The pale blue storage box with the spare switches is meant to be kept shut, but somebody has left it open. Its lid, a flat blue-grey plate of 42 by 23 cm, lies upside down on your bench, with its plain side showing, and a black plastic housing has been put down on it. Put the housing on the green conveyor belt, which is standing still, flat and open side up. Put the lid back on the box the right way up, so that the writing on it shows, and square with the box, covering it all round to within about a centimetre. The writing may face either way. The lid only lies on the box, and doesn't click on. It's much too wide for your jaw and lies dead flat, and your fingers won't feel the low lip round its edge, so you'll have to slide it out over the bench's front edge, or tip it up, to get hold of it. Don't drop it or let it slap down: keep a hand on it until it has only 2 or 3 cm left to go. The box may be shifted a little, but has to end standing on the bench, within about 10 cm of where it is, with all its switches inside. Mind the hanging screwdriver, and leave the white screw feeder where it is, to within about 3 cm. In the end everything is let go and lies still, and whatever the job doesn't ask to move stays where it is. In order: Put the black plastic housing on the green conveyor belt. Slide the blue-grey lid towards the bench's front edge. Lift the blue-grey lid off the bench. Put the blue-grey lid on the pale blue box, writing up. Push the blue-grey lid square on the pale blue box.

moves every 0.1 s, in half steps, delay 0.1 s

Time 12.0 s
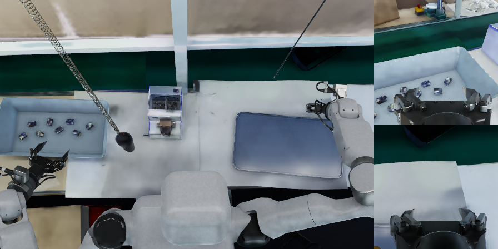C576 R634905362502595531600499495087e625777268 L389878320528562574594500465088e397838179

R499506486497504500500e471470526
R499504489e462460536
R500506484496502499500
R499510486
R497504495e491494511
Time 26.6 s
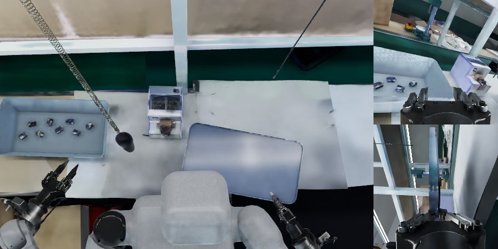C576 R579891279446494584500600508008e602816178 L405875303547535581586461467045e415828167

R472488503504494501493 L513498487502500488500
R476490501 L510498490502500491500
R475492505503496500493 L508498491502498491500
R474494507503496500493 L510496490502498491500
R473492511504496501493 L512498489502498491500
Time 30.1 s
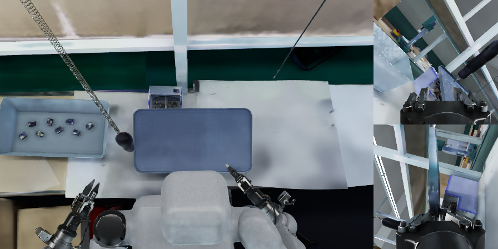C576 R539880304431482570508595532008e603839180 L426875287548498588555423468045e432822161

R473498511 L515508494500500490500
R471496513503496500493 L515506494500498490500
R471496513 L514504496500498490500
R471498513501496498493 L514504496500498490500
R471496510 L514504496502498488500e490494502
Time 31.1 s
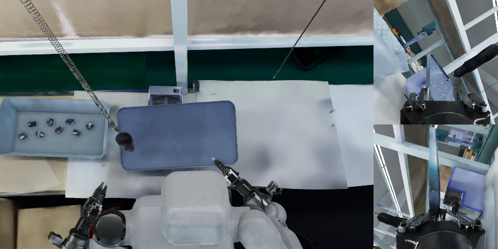C576 R526879310427482566508594534008e605849185 L433877285544489589542415469045e429820162

R470500509499496502493 L514508499500498490500e486498504
R471498507 L515508497500496490500e483496504
R471498507 L517510496499498489500
R470498509499496502493 L515510497499498489500
R475498508 L511506499502498491500
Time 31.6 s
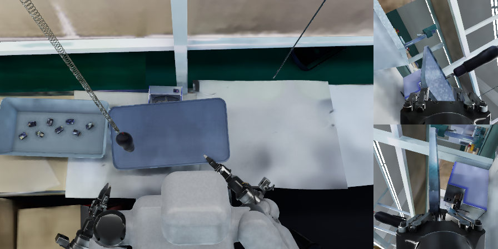C576 R519880312426482565506594533008e604854187 L437879284541485590536412469045e428821162

R476500504 L513506500502498491500
R472502500499496502493 L513508500500498490500e483504504
R470502501499494502493 L514510501500496490500e481502505
R467502502e480528502 L516512500499498492500
R467504502497496500493e474530497 L514510501500498490500
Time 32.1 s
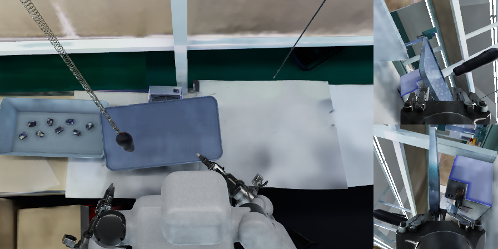C576 R512880313424482562505594533008e604860189 L440881284537481591529410469045e426823163

R470500501499496502493 L513510503500498490500
R470500501499494502493 L514510501500496490500
R475502502 L512508502499496492500e489506504
R476502501499496502493e473524496 L513508503499498492500e482506506
R471504497500494500493e467526493 L516508503500498490500
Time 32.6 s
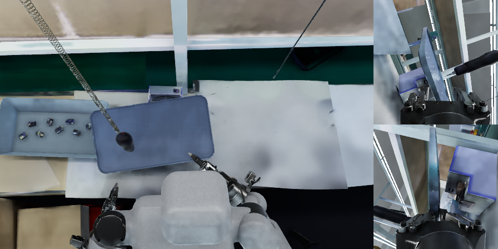C576 R505880313421482559502595531008e600867190 L444883285534478592522407469045e426827163

R470504499 L513508506500496490500
R473504498498496499493 L513508506500496490500
R474504497497494500493 L512508505500498490500e492514504
R474502497 L510508503501498493500e488512505
R476502498500496500493e482518500 L510508503499498494500
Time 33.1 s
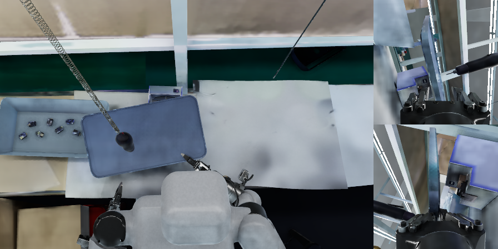C576 R498881313419483556501595531008e595871191 L447885286530475592516406469045e425830163

R480502499e480518499 L509506505501498493500
R483504499499496502493 L507504504501498493500
R486504499 L506504502
R493504499 L507504504499498494500
R498504499 L509506505499498494500e489510504
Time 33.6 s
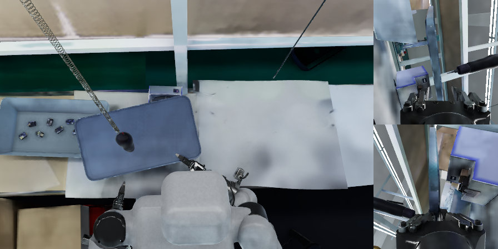C576 R494881313418482554500595531008e593875192 L449886286527473592512406469045e425833163

R498504499 L511506506501498493500e488512505
L512506505501498493500
L509504505499498494500
L506504505499498494500
L506504505
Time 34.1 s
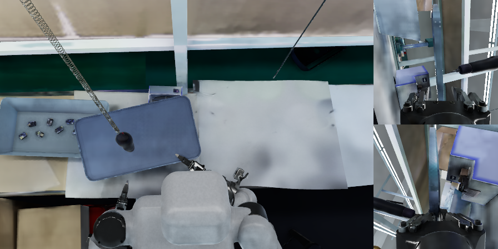C576 R494881313418482554500595531008e593875192 L451887287524472593507405470045e424835164

Re489500494 L507504504499498494500
Re489500494 L507504504499498494500e491510505
L509504505499498494500e488512505
L510506503499500494500
L507506504499498494500
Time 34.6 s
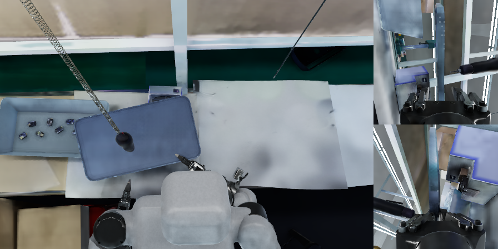C576 R494881313418483554500595531008e592875191 L453888288522471593504405470045e424837164

L507504504501498496500
L507504504501498496500
L503502503
Le490502502
Le489500504
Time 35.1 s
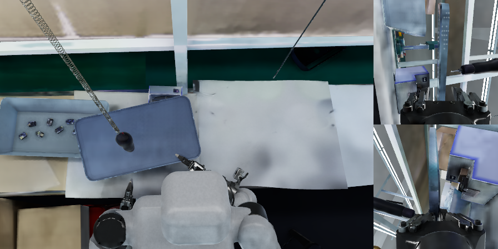C576 R494881313418483554500595531008e592875191 L454888289520470593501405469045e425840165

hold
hold
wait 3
L504496511
L505494522
L506490528
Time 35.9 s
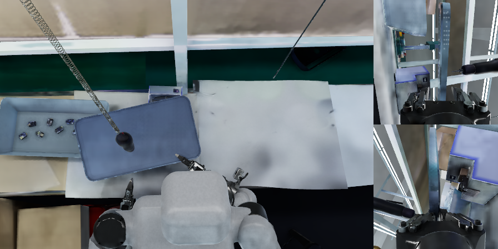C576 R494881313418483554500595531008e591875191 L455888291519471594501405470045e424840165

L505490522
L505490519
L505492519
L505492519
L505492519
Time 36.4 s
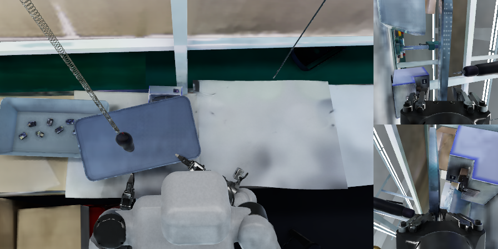C576 R494881313418483554500595531008e591875191 L456886296519470594501405470045e423843166

L503494513e488506505
L504494511e488504505
L504496511
L503494513
L503496513
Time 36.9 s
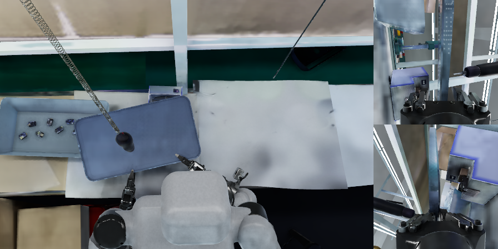C576 R494881313418483554500595531008e591875191 L456885299519470593501405470045e422845167

L504496511
L502496510
L502496507
L502496507
L502496510
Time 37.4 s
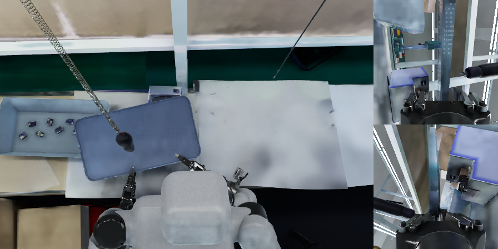C576 R494881313418483554500595531008e591875191 L457885301519470593501405469045e422846167

L502496510
L502496510
L502496510
L504494508
L504496508
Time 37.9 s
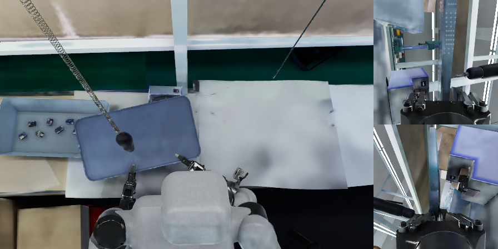C576 R494881313418483554500595531008e591875191 L457884304519470593501405470045e422848167

L502496510
L501496506500500500460
L502498501500500500460
L500500500500500500467
L500500500500500500487
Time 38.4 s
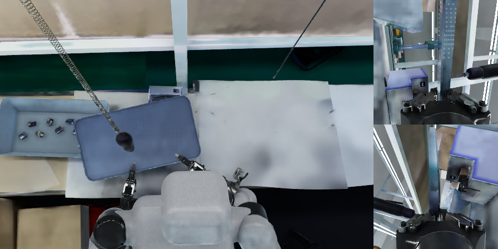C576 R494881313417483554500595531008e591875191 L457883305519470593501405469008e422848168

L500500500500500500493
L500500500500500500493
L500500500500500500493
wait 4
R500500500500500500538
R500500500500500500538
R500502500500500497531
R500502500500500497512
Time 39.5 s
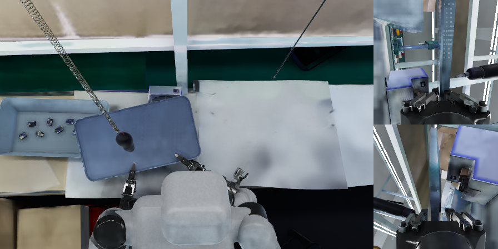C576 R494881313418482554500595531038e591875191 L457883305519470593501405470008e422848168

hold
hold
hold
hold
R511504493
R520504488
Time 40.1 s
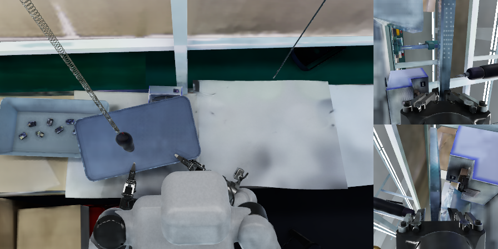C576 R494881312417483554500595531045e592874191 L457883305519470593501405470008e422848168

R524506486
R524506486
R518506491
R518506491
R523506488
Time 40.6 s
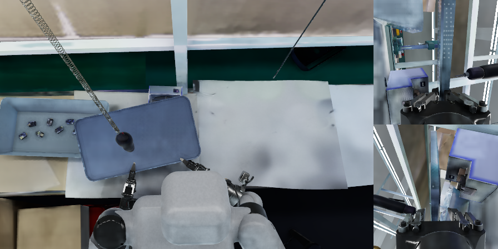C576 R499882309417483553501595531045e595869189 L457883305519470593501405469008e422848168

R526508485
R524508486
R518506491
R514506496500500500540 L490502497
R512504495499500502540 L477502494500498503493
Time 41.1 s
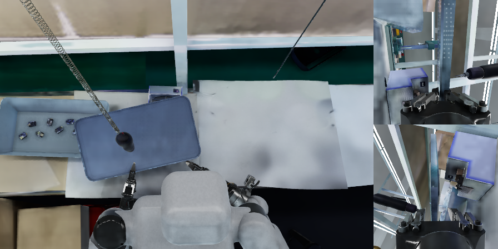C576 R504883306417483553500595531050e597864187 L457883305519470593501405469008e422848168

R514504493499502502532 L471508491
R515504491500502500513e517480501 L471508491499498502493
R516506493e520482504 L471508491499498502493
R515506491 L471506491499496504493
R514504493 L471508491
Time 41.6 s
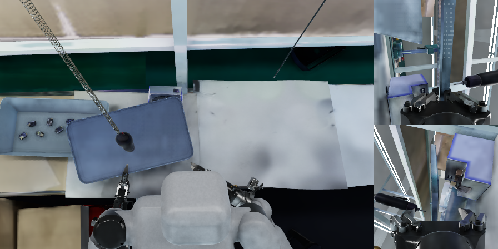C576 R507884304417483554500595531087e600860187 L450883303518470594502405469008e420846168

R514504493 L471506491
R508502496 L474506491500498503493
R504502501 L472504490
L469504490499496504493
L471504491
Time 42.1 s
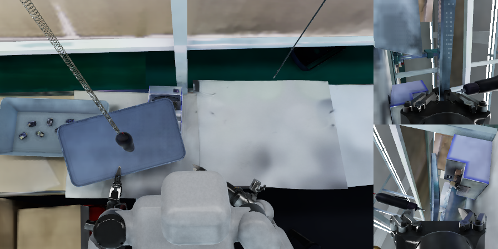C576 R509884302417483554500595531087e601858186 L443884301516469594506405468008e419843167

L471504491
L470504489500498503493
L470504489
L471504491499496504493
L471504491
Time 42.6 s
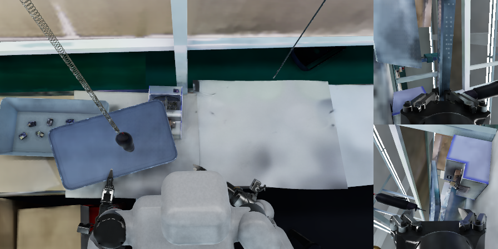C576 R509885302417483554500595530087e601858186 L436884299515469594508406468008e419841167

L471502491499498504493
L471502491499498504493
L469500490e509492495
L470502489500498503493e509494495
L469502490501496506493
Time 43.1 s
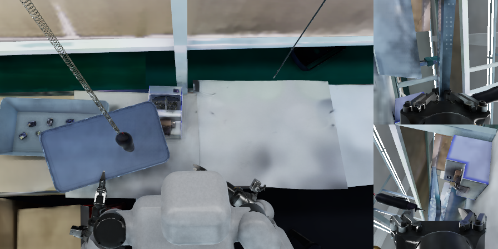C576 R510885303418483554500595531087e601858186 L429883297514469594511406467008e419838167

L469502490499496504493
L469500490
L471500491499498504493
Re509498505 L471500491499498507493
Re509498505 L471500491501498506493e511498496
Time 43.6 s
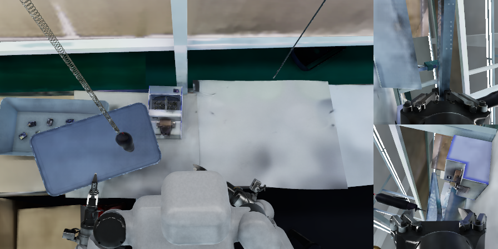C576 R510884303418483554500595531087e601858186 L422883295512469594515407467008e419837166

L468502492499498504493e514500496
L468500492501496506493
L468498492501496506493
L468500492499498504493
L471500491499498504493
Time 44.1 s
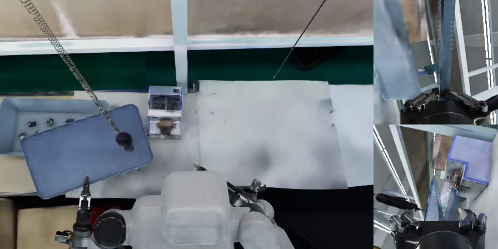C576 R510884303418483554500595531087e602858187 L414882293512469594519408467008e420836166

L469500493499498507493e511500496
L469498493499498507493e514502496
L467496493499496507493
L468494495501498506493
L468496492499498507493
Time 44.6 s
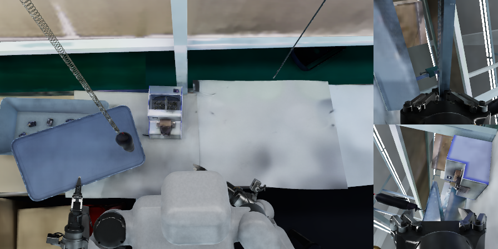C576 R510884303418483554500595531087e602858187 L407881292512469594524409467008e421836165

L469498493499498507493
L468496492499498507493e513506497
L469496493499498504493e514508496
L469492493501496506493
L473488496501498508493
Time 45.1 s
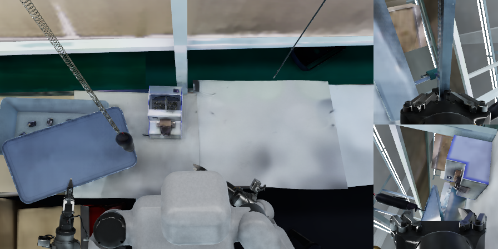C576 R510884303418483554500595531087e602858187 L401879290512470594529410467008e422836165

L472486493501500508493
L472486493499500507493
L472486493499498507493e511502496
L472484493501498508493e514506496
L469486493501498508493
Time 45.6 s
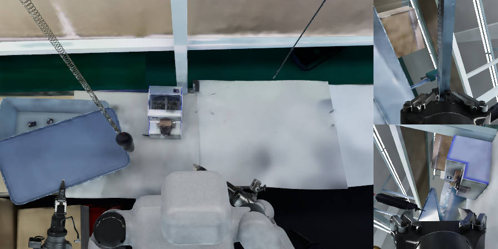C576 R510884303418483554500595531087e602858187 L395875289514470594535412467008e422835165

L474486494501498508493
L478484495501498508493
L478480495501500508493
L477478494501500508493e508500496
L477478494499500507493e514502496
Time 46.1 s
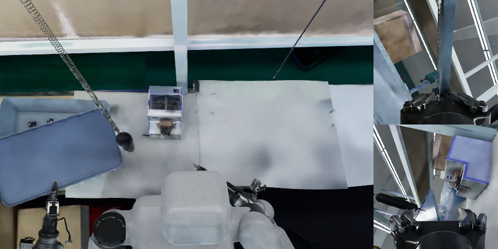C576 R510884303418483554500595531087e602858187 L390871288516469594541415465008e422835165

L477476494501498508493
L478478495500498510493
L479478493500498510493
L479478493501498508493
L481478498501498508493
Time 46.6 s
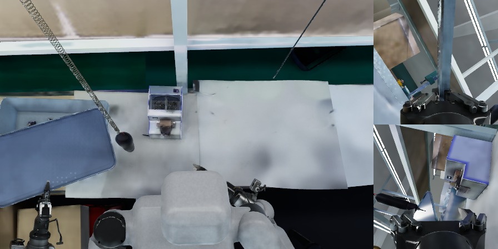C576 R510884303418483554500595531087e602858187 L386865286517470594547419465008e424834164

L481476498500500510493e507502498
L481474498500500510493e510502498
L480474499500496510493
L482476500500496510493
L483474499501498511493
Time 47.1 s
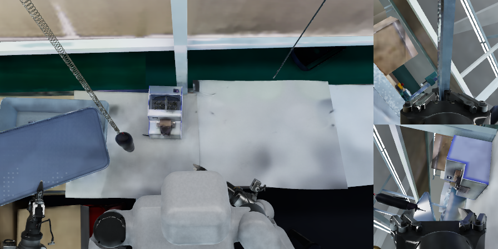C576 R510884303418483554500595531087e602858187 L382859286519471594553423465008e424833164

L481474498501498511493
L483478499500498510493
L484476500498498512493
L485474503498498512493e507502498
L486472504500496513493e510506498
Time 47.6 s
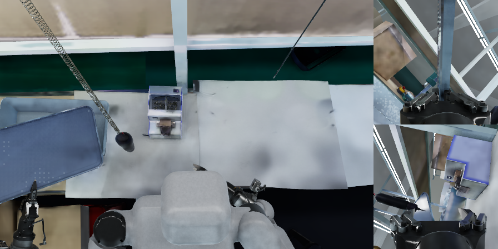C576 R510884303418483554500595531087e602858187 L379853286521473594560428466008e424831164

L485472503501496514493
L487472503499496514493
L485472503499496514493
L490480502500498510493
L489482504500498510493
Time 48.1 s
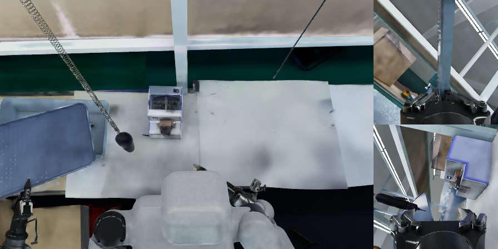C576 R510884303418483554500595531087e602858187 L376846287521475594569435467008e425831163

L488478505499496514493
L488472508499494517493e507502498
L489472507499494517493e507504498
L489472507500496516493
L488472508500494518493
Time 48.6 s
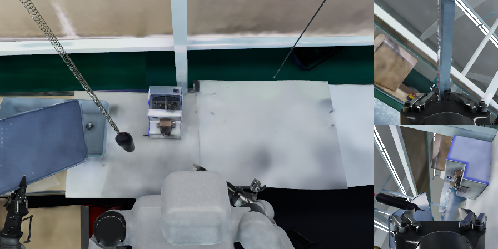C576 R510884303418483554500595531087e602858187 L374841289521478595577444470008e426830163

L490474510499492520493
L491472511499494520493
L491474511500494518493
L490474512501492521493
L491476514498490524493
